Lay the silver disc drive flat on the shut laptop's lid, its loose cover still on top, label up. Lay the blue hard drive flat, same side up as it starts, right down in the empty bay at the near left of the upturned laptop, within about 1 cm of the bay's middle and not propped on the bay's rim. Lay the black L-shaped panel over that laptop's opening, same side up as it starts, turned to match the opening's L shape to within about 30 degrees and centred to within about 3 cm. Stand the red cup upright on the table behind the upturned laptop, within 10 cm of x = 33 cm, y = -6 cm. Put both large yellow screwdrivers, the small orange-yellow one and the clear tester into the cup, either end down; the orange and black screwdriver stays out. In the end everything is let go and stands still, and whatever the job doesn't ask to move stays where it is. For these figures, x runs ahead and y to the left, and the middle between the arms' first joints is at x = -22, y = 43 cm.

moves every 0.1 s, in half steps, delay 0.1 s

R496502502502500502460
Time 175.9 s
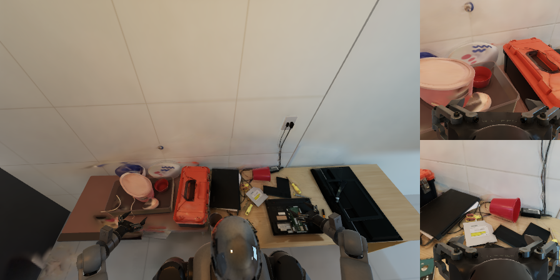C547 R623750352465557574590498544103e625727210 L398753339524556579596500471104e413726198

R494504504502500504460
R492504504502500506460e504466492
R494502504502500504462e505454488
R498508500500502502475
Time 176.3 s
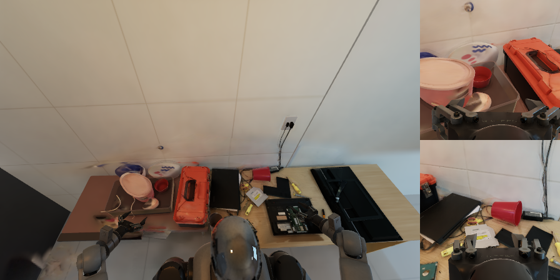C547 R621751353463554575590500544051e625725209 L398753339524556579596500471104e413726198

R500502502500500502486
Re502488498
Re502488498
hold
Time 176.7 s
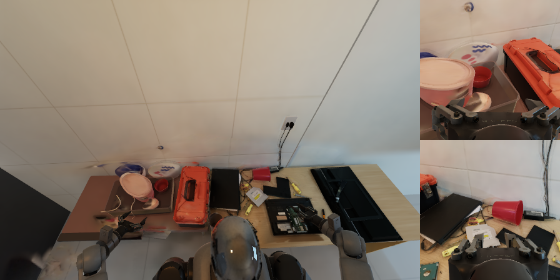C547 R621751353462554575590501544037e625722208 L398753339524556579596500471104e413726198

hold
hold
R498502502502502500500e496500498
R494504504504502506500e494506496
R482508507507502514500e490514495
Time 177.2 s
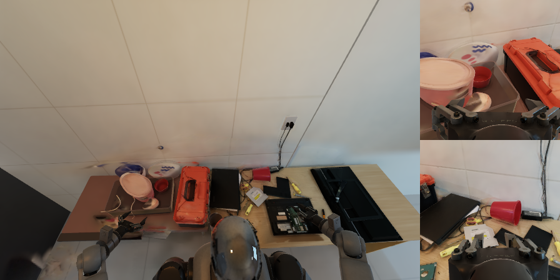C547 R621751354462552576590501544037e625722208 L398753339524556579596500471104e413726198

R481512515511506519500e486520495
R477516519513510525500e482526491
R475518523516514531500e478532491
R473518527518516537500e474536493
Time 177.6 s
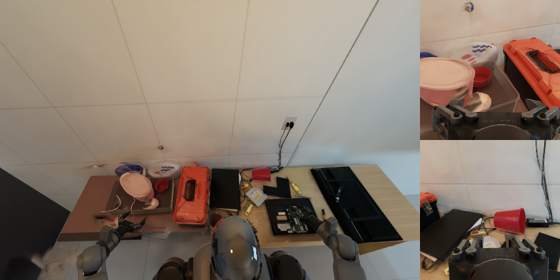C547 R617754358460537584592513538037e621727207 L398753339524556579596500471104e413726198

R471520527518520541500e472542493
R477524529516526547500e468544496
R477526529515528551500e466548498
R477532529513530555500e464552502
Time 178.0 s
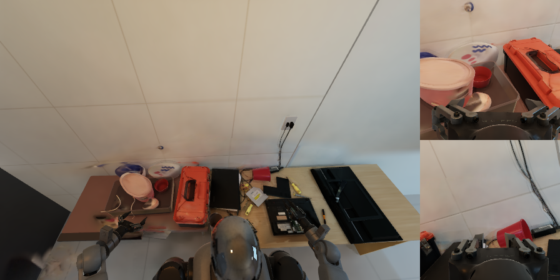C547 R613758364468514594589539524037e615736206 L398753339524556579596500471104e413726198

R479542527511534558500e462552504
R479556523505536560500e462552506
R475568519499534562500e462552510
R465578516495532562500e463552512
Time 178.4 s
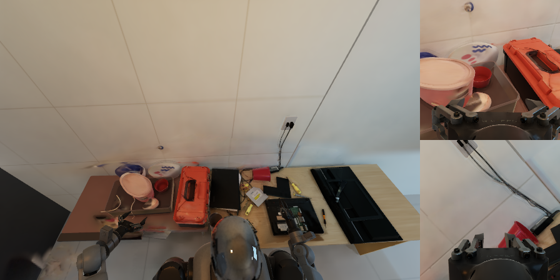C547 R610770369492500600568573505037e608746207 L398753339524556579596500471104e413726198

R454588510491530561500e463550514
R442596505487528559500e463546516
R430598500483524555500e465542516
R420592496481518551500e467538516
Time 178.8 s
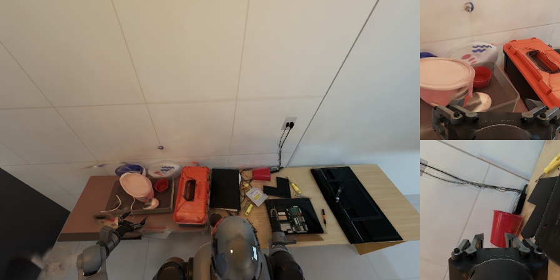C547 R599790370512511599531594486037e600756210 L398753339524556579596500471104e413726198

R415582492482514545500e471532516
R417568490484512539500e475528513
R427558490486508531500e481522511
R443540491489504523500e486514509
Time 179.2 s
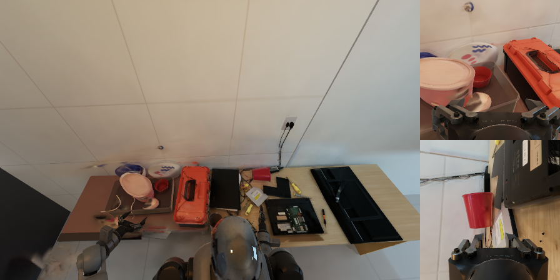C547 R583805368515526595502596473037e595761213 L398753339524556579596500471104e413726198

R468524494493502512500e492508504
R488510497496502506500e496504500
hold
hold
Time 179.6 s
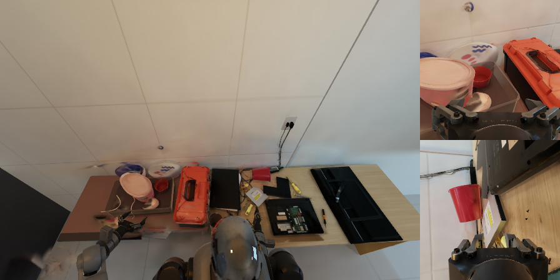C547 R579808367514530594497595470037e594764215 L398753339524556579596500471104e413726198

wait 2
R501508520e501514516
R507526564e499548556
R517538601e496568586
R519530589e496556578
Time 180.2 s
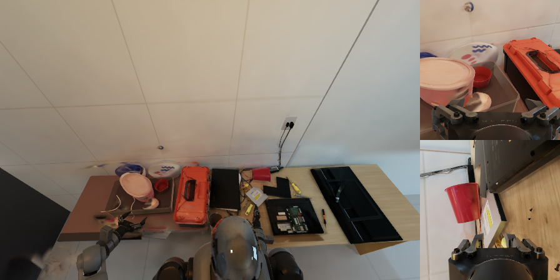C547 R580812378514531594496595470037e594769221 L398753339524556579596500471104e413726198

R512514543e498524538
R504508508
R502506498
R500504500
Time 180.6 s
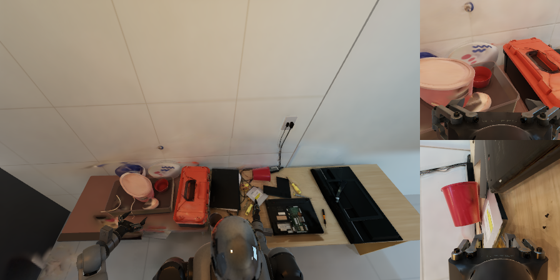C547 R581813384514530594496595470037e593774229 L398753339524556579596500471104e413726198

R500504500
hold
hold
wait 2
R500500500500498500463
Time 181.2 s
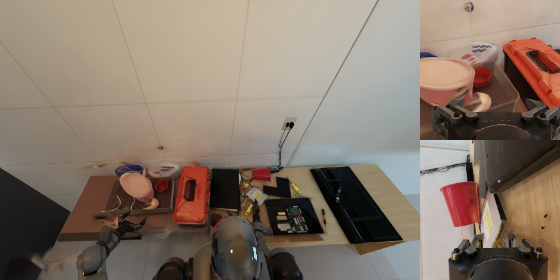C547 R581814384515531594496595470037e593774229 L398753339524556579596500471104e413726198

R500500500500498500463
R504500500500500498475
R502500498500500498485
R500500498500500500485
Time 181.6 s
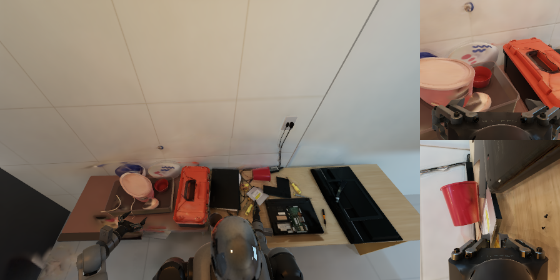C547 R581814384514530594497595470015e594774229 L398753339524556579596500471104e413726198

R500500500500500500485
R500488500
R500476500
R500466500
R500462502
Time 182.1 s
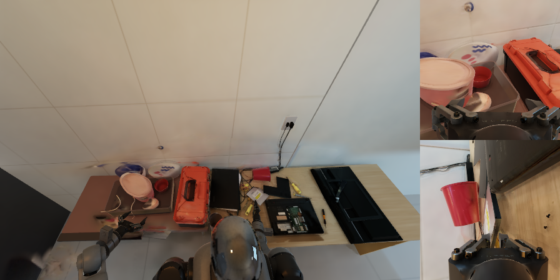C547 R581812383514532594496595469015e595774228 L398753339524556579596500471104e413726198

R500470504e518496503
R500470504e516496503
R498466504
R498456504
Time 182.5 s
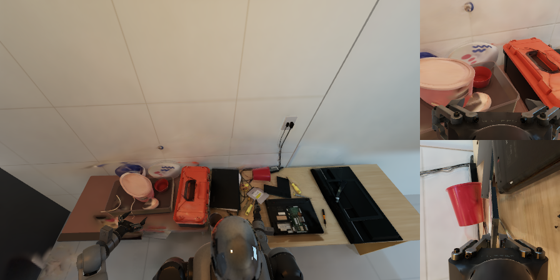C547 R581807383514532594496595468014e597773229 L398753339524556579596500471104e413726198

R500456504
R502468502
R496470502504496500490
R492468502502494500490
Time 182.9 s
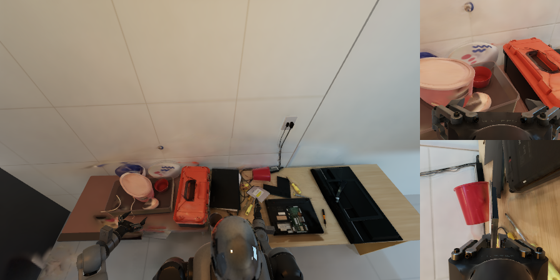C547 R581802383513531594497595469014e599772229 L398753339524556579596500471104e413726198

R488462505502492500490
R488460505504492502490
R488460503504494502490e504496498
R488462503502494500490
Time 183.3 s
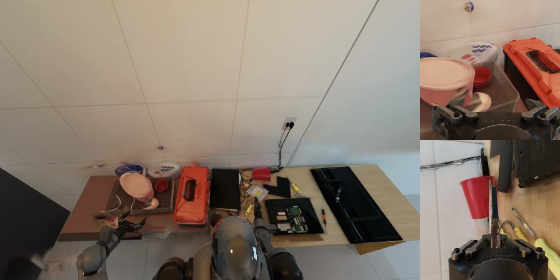C547 R579797383508531595497595469014e601771228 L398753339524556579596500471104e413726198

R492468502502494500490
R498478504
R500490502
R498492502
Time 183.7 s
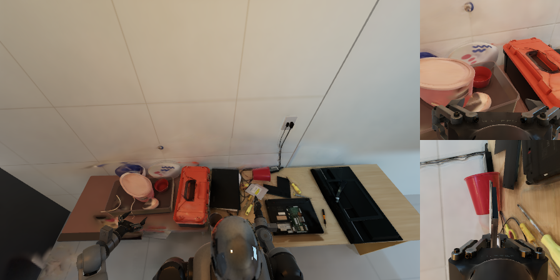C547 R578794383506531595498595469014e602770228 L398753339524556579596500471104e413726198

R498490502
R500492502
R500492502
R500496502
hold
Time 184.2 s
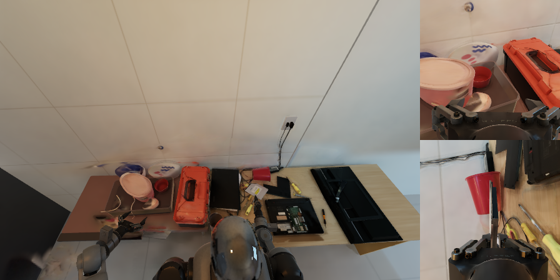C547 R578793384505531595498595469014e603770230 L398753339524556579596500471104e413726198

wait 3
R463498512502488500490e515502517
R375498532504458502490e551506559
R294508537504426502490e588502608
R280522513502414498490e603488631
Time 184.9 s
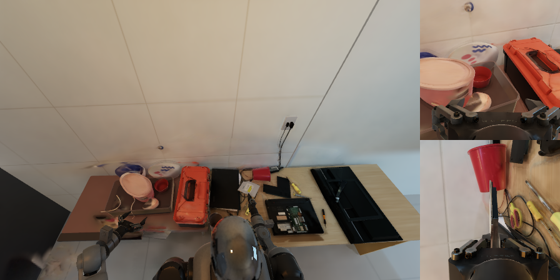C547 R553792389477528593505596473014e611770239 L398753339524556579596500471104e413726198

R329536487498426494490e592474621
R407534481496454492490e560476581
R470518492498482494490e524488533
R496506498
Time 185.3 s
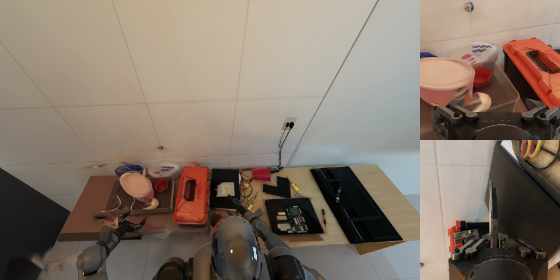C547 R530797387446530578518595476014e625767257 L398753339524556579596500471104e413726198

R502506500
R502506500
R502506500
R500504498
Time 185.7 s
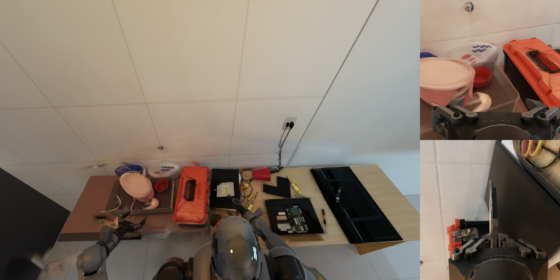C547 R530797387446530578518595476014e625767257 L398753339524556579596500471104e413726198

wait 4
R502522500e496502496
R506562496e488508491
R506578492e485510487
R504552492e492506492
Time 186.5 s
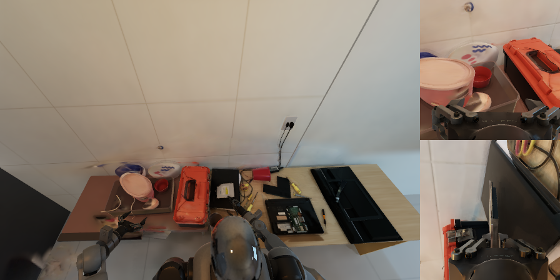C547 R530804387445529579518596478014e624768256 L398753339524556579596500471104e413726198

R504528494
R504516496
R502514496
R502514496
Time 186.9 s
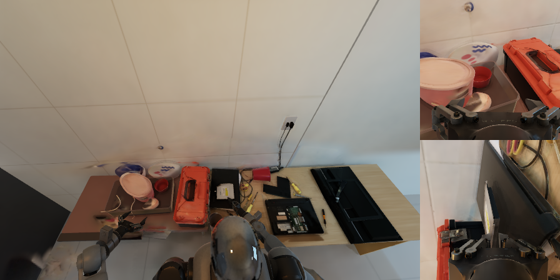C547 R531806386446529579518596477014e623768256 L398753339524556579596500471104e413726198

R502514496
R502512496
R502508498
R502506498
R500504498
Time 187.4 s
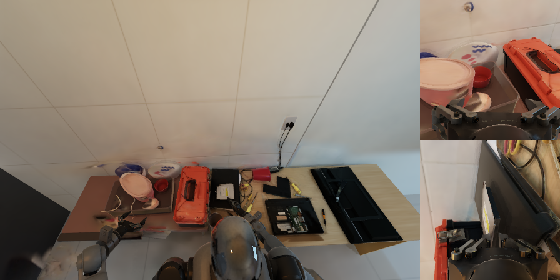C547 R531807386446530578518595476015e623768256 L398753339524556579596500471104e413726198

hold
hold
hold
hold
R500500500500500500514
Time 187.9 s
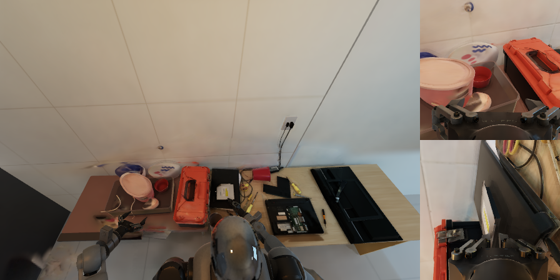C547 R531808386446530578519595476015e623768256 L398753339524556579596500471104e413726198

R500500500500500500511
R500496502500500502509
R498486506
R498488506
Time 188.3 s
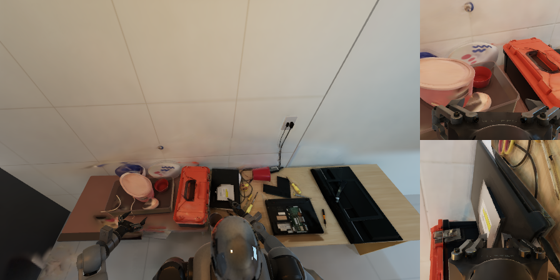C547 R531809385446532578519595474025e623768255 L398753339524556579596500471104e413726198

R498490504
R500492502
R500496502490500493500
R500500500475500483500
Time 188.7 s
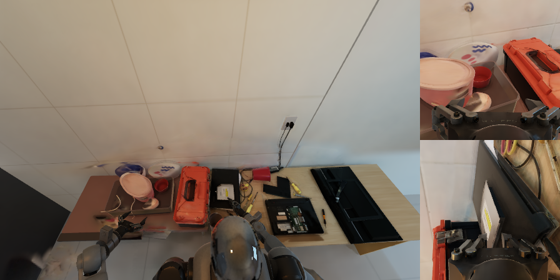C547 R531809386446533578520594473025e623768257 L398753339524556579596500471104e413726198

R500488498473500481500
R502490494473498481500
R503494488475498481500
R509494486477500481500
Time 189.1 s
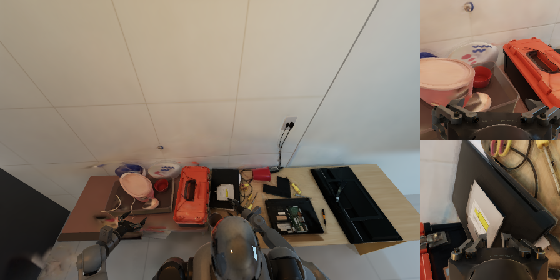C547 R533809384454558567534581453025e625768264 L398753339524556579596500471104e413726198

R509494480486500491500
R511492481
R515504479
R511494483
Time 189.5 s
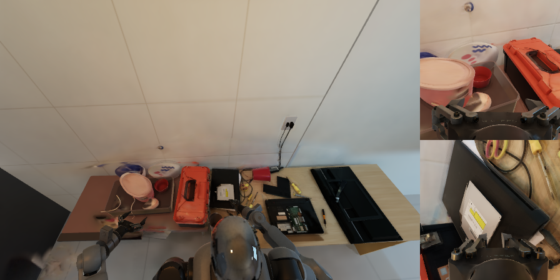C547 R535808380456564563537577448025e626767267 L398753339524556579596500471104e413726198

R509480488
R507474488
R507476488
R507476488
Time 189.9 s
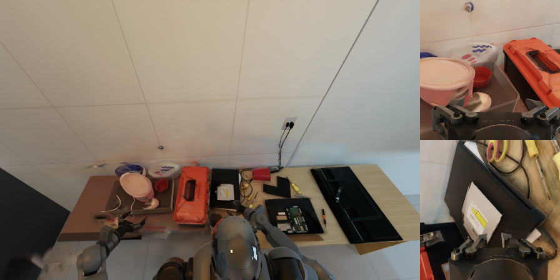C547 R536803378456564563537577448025e628765266 L398753339524556579596500471104e413726198

R507476490
R506482492
R504494494
R504502496
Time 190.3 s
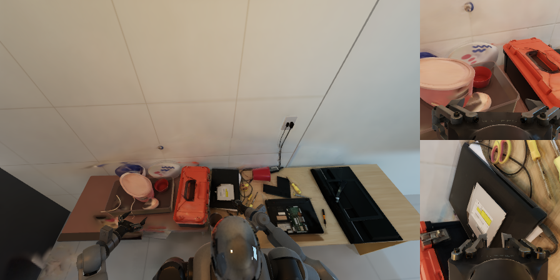C547 R537799377456563563537577448025e630764265 L398753339524556579596500471104e413726198

R502504496
R502504498
R502504498
R502504498
R502504498
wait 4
R504500498502498498540
R508500498504496494540
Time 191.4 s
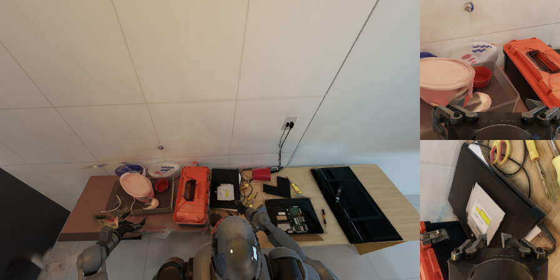C547 R538800376456564563537577448036e631763265 L398753339524556579596500471104e413726198

R508498498506494492540
R504496498504494494529
R502496498502496498517
R500496500502498500508
